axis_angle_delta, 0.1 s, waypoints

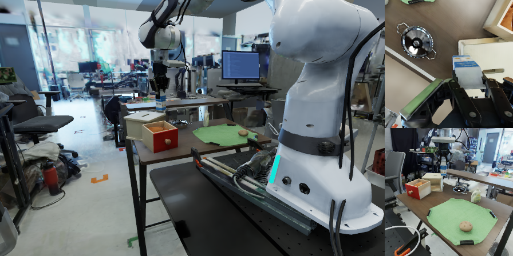R 713 182 197, 1 2 -100, -66 75 0, 37. Camera -311 396 350, 89 -34 -30, -35 -94 0

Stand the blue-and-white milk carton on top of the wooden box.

position: -0.3 2.4 0.7; rotation: -0.65 0.71 0.28 1.3; gripper: 0.0
